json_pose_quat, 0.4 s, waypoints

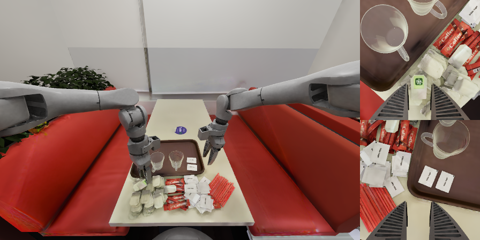R 411 -128 84, -2 16 -99, 96 28 2, 50. L 297 192 74, -2 1 -100, -70 -71 1, 48. Base. Camera -115 25 637, 87 0 -50, 0 -100 1
{"right": {"position": [0.411, -0.128, 0.084], "rotation": [0.058, -0.599, -0.797, -0.057], "gripper": 0.050}, "left": {"position": [0.297, 0.192, 0.074], "rotation": [0.000, -0.924, 0.381, 0.009], "gripper": 0.048}, "base": [0.000, 0.000, 0.000]}

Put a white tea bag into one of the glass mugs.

{"right": {"position": [0.398, -0.145, 0.087], "rotation": [0.085, -0.569, -0.815, -0.062], "gripper": 0.051}, "left": {"position": [0.304, 0.190, 0.078], "rotation": [0.001, -0.925, 0.381, 0.001]}, "base": [0.000, 0.000, -0.001]}
